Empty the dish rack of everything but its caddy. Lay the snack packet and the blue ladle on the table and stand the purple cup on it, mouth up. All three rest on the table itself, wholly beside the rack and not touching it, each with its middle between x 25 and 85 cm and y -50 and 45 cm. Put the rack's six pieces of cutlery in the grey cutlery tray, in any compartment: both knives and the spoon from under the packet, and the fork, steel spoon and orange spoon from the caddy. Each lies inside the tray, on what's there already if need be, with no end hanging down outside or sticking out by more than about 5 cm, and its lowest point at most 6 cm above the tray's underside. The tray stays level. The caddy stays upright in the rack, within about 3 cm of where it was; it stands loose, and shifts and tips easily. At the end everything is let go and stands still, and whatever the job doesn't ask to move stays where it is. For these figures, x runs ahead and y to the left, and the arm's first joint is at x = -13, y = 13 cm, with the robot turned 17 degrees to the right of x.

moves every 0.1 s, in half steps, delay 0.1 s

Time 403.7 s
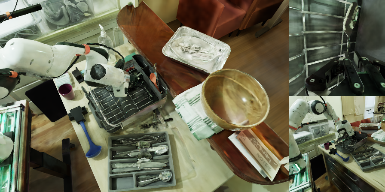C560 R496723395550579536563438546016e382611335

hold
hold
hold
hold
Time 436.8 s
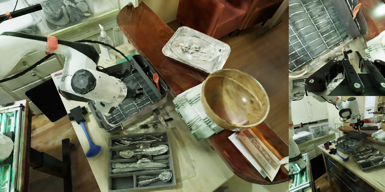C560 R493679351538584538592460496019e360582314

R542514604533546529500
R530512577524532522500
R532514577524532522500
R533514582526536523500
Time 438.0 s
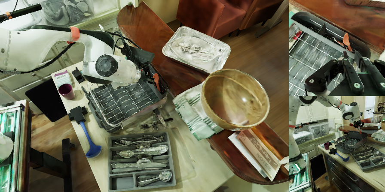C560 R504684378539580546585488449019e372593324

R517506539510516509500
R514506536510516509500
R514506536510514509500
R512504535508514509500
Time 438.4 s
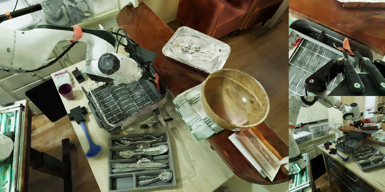C560 R506684382540579547582492443019e373595325

R512504533508514509500
R510504528506512506500
R507502523506508506500
R505502518504506506500
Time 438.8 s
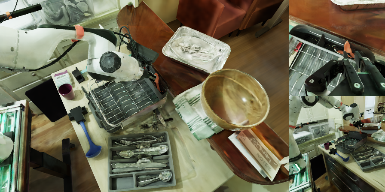C560 R507685384540578547580495440019e374597327

R503500516504506506500
R503500516503504505500
R501500517503504505500
R500502515
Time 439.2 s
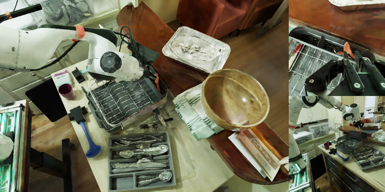C560 R508685385541578547579496439019e375597327

R498502512
R498502506
hold
hold
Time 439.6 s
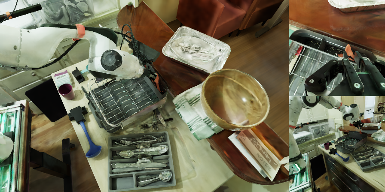C560 R508685387541578547578497437019e375598328

R497500497
hold
hold
hold
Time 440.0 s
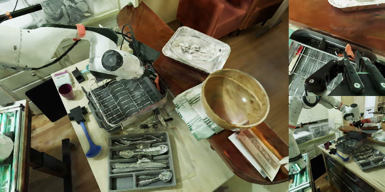C560 R508685387540578547578498438019e375598328

hold
R503506505497508501506
R505514510496518501506
R510522516491526501505
R515526519488532498500
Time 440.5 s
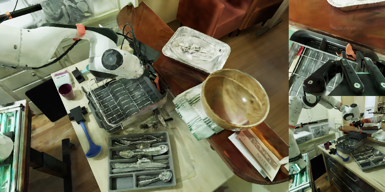C560 R508686387540579546576500435026e375598330

R525532521489528496500
R529536520491520495500
R530526512496512494500
R532524504496508492500
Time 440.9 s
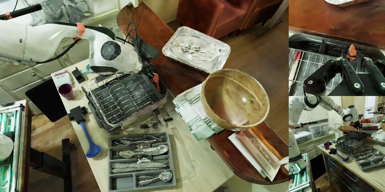C560 R508690391543582538568498427026e375601335

R533520502496506492500
R530518503498504493500
R526514504498504493500
R523512505498504493500
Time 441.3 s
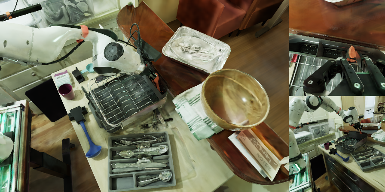C560 R510694392544582537567498426026e377604337

R523512505498504493500
R523512505498502493500
R525514506498502493500
R524514504498502493500
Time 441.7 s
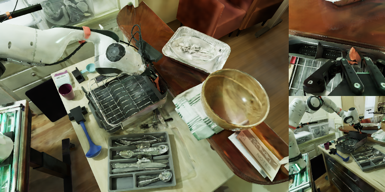C560 R512696393544582536567498425026e378606338

R520510502498502493500
R519506500498504493500
R517500499498504493500
R515498499498504493500
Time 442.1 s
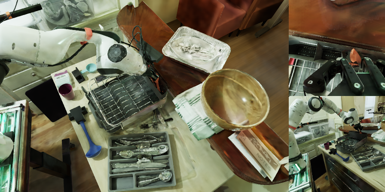C560 R513697394544582536567498425026e379608339

R514498496498502493500
R514498496498502493500
R511500497499502496475
R506500500499502496475
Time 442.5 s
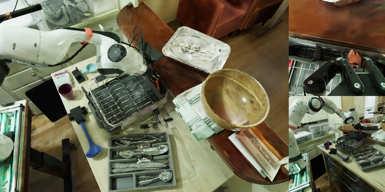C560 R514697393545582536566496425024e379609339

R504500501501500498478
R499500502500500500488
hold
hold
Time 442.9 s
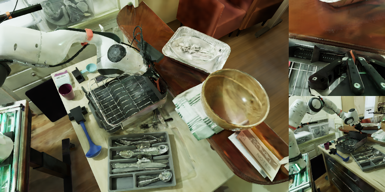C560 R515697393547581535565495425005e379609339

hold
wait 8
R492462512
R486426523
R478392535
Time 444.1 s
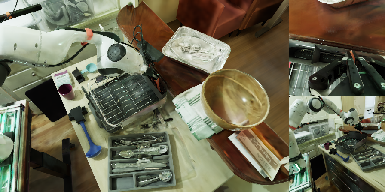C560 R515696394547581535565495424005e379609339

R471372537
R466364533
R464368528
R456372499497498503496
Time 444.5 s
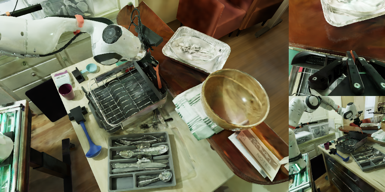C560 R513678401548580536566495425004e374603339

R448374471495496503496
R445416436489488501496
R438460411483480501496
R436496406479474502496
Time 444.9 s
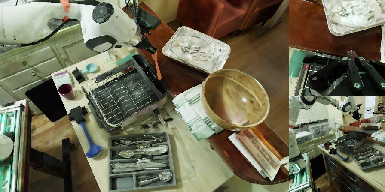C560 R510660399549580535567492426004e368596337

R433520401477468501496
R433528401475464498496
R436526410477464499496
R434526412476464496496
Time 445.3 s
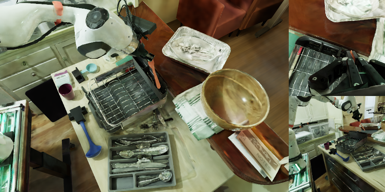C560 R505661386546583532575483436004e364590331

R432524411476462496496
R435522420478464497496
R436522417478462495496
R440524413478460495496
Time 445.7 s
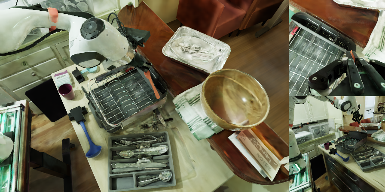C560 R500664374543586529583475451004e361586327

R443524421481464494496
R447526418479464493496
R448528414477462493496
R453526424479464493496
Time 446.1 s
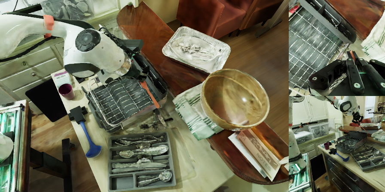C560 R496668362540588526589469468004e358583322

R456530421480464491496
R457532417478462491496
R461532425480466491496
R462534423480464491496
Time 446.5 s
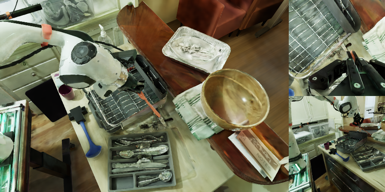C560 R493673350539589523592463486004e356581319

R463536419478462491496
R465534426480464491496
R466536422480464491496
R467538420478462491496
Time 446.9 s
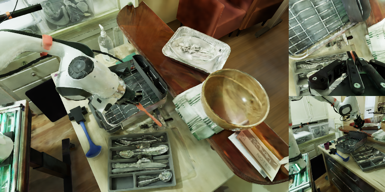C560 R491678339539590519592460504004e356580316

R469536427480464491496
R470538423479464493496
R473542422477462493496
R475538429480464491496
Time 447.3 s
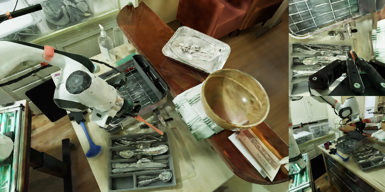C560 R489684328538591516588459522004e356580314

R478544426478464491496
R479548422478462491496
R481546429480466491496
R484550426480466491496
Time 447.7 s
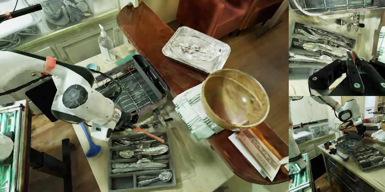C560 R488689317539591512582460541004e357581312

R485550424478464491496
R485546430480466491496
R484548426480466491496
R485550422478464491496
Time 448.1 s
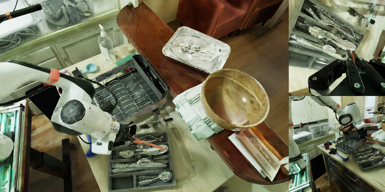C560 R487695306541591508573462557004e360582310

R485546428480468491496
R485556428479468493496
R484564432479468493496
R486568432480468491496
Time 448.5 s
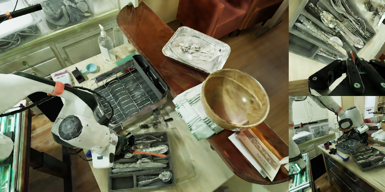C560 R487702295542590506562467571004e364584306

R487582448485476493496
R487588462489484496496
R488588477492488498496
R492578487492492498496
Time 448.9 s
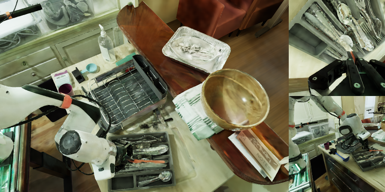C560 R486713288544590505554470579004e369588302

R497566491495494496496
R499552489495496496496
R501542490497496497496
R502532488497496497496
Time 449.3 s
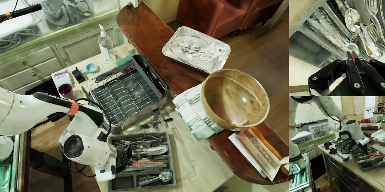C560 R485723288544590504552471580004e374592299

R500528487
R500524487
R497524489
R497524489
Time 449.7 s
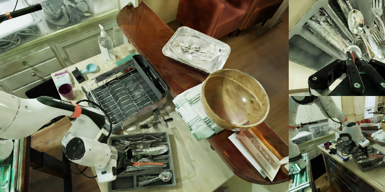C560 R485726288544590505552470580004e376595297

R497524489
R497518489
R497512489
R497508489494496498517
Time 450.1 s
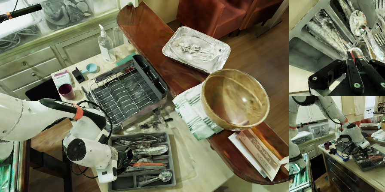C560 R485729288544590505552470580004e378596297

R495504490494496498517
R495504490494498498515
R494504492496498499506
R495504496
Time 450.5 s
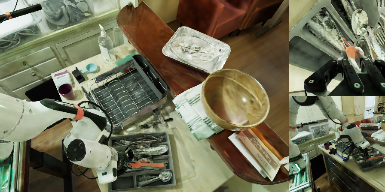C560 R485729287545589504552470580021e378597296

R496504499
hold
hold
hold
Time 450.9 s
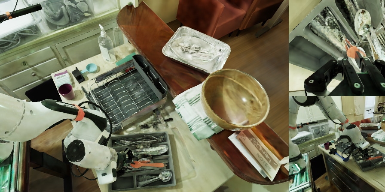C560 R485730286545589504551471581021e378597296

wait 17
R487454500
R475412498
R463372503
R450348511
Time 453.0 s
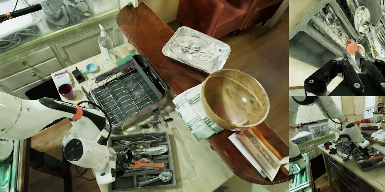C560 R485725285546589502551472582021e375594298

R449348542509502505500
R451358566515506507500
R462394586517508507500
R473428596518510508500
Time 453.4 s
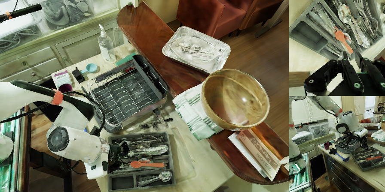C560 R482703290547588504552469580021e362583304

R482452595517512507500
R490466591517512507506
R495470589517512507506
R497468587517512507500
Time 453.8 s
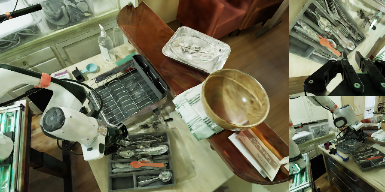C560 R481694304547588509556462573025e354579307

R502466587517512507500
R505462588517512507500
R507460588517512507500
R514462588517512507500
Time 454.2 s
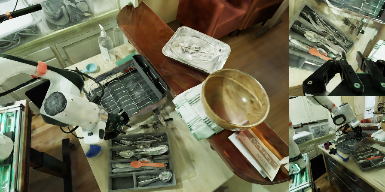C560 R481689318548587513561456566028e352578309

R516464589517512507500
R517466590517512507500
R519472592517512507500
R523474593517512507500
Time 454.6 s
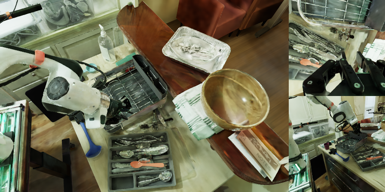C560 R483684332548586518565451558028e351577312

R524478596515512507500
R530486598515514507500
R533496599515514507500
R538502598515514507500
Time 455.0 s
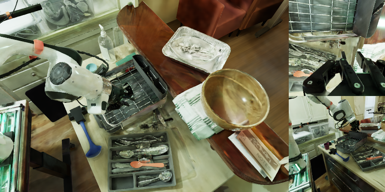C560 R485680346549584522569447549028e351578314

R544510598515514507500
R549514597515514507500
R551518596515514505500
R555524597515514505500
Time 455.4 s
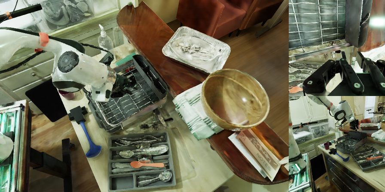C560 R488680360549583526573444540028e355580318

R557526596516514503500
R559528592514514502500
R551524571512510502500
R547522563510510501500
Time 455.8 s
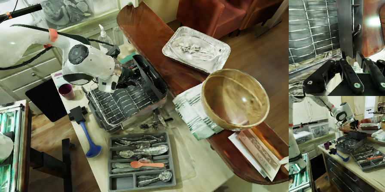C560 R492682372549582529576443533028e360584323

R544518554511510499500
R540514551511510499500
R535512547510508501500
R532512544508506501500
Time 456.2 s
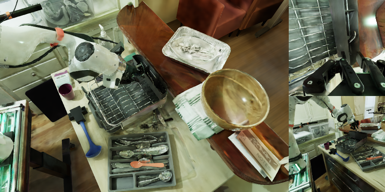C560 R496684379550581530577442528028e364588326

R530510537508506501500
R529510534508506501500
R528510532506506500500
R526510531506506500500
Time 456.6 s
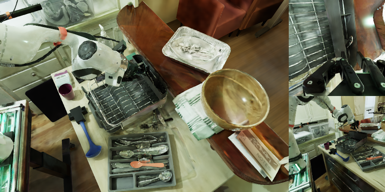C560 R497685383551580531577441525028e366590328

R524510531506504500500
R521510526506504502500
R521508519504504501500
R519506514
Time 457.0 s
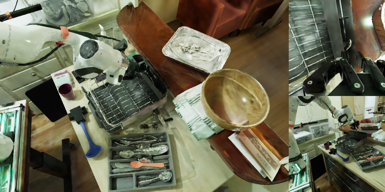C560 R498686385551580532577441523028e367591329

R517506514
R515506511
R516506509
R514506509
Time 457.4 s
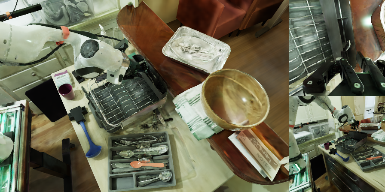C560 R499686386552579532577441522028e367592330

R511506506
R505504504
hold
hold
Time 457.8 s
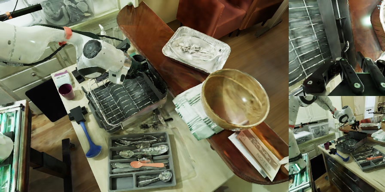C560 R501687387552579532578441521028e369593331

R496498499
R496498499
R496500499
R496500499
R496500499
R496500499
R496500499
R496498499
R497498497
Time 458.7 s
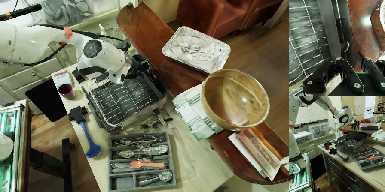C560 R501687387552579532578441521028e369593331

R497498497
R497498497
R499496497
R499498497
R499498497
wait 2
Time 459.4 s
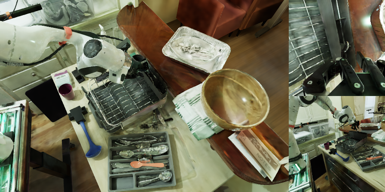C560 R501687387551579532578441521028e369593330

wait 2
R502504501504494508500
R503508505508490515500
R510508509510484520500
R517506512512482521500
R524508518515480519500
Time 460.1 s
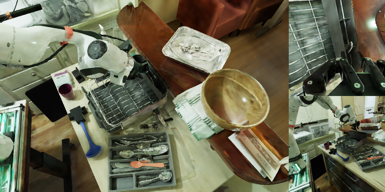C560 R500688386543583535582448523028e370593328

R527514526517478520500
R531526533516480516500
R536532539515482513500
R537538541513488506500
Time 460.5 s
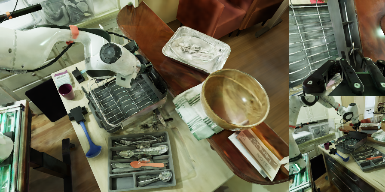C560 R500689386530586542586456527028e374596325

R535536543512492502500
R531534541509494499500
R525524533509494499500
R524520531508494496500
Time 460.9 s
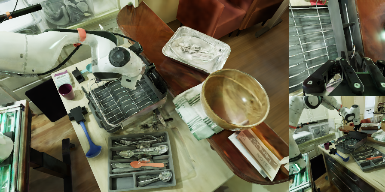C560 R502693389526586544587459528028e379600325

R522518528508496496500
R522518528508496496500
R522522528508496496500
R521520528508496496500
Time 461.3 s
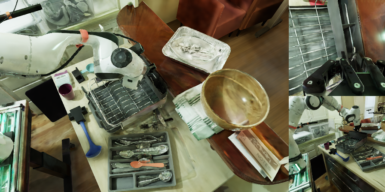C560 R503695390526586545587459529028e380602326

R519516525506496496500
R520512523506496496500
R519508521506496496500
R517506520506496496500
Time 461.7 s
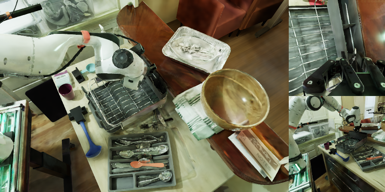C560 R504696391526586545587459529028e381604326

R517508520506496496500
R513508517506498496500
R511506512503498497473
R508504507503500497473
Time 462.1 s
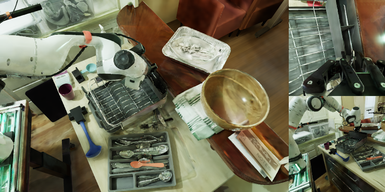C560 R505697393526585547586458529026e382605326

R507498504501500498476
R504496501501502498486
hold
hold
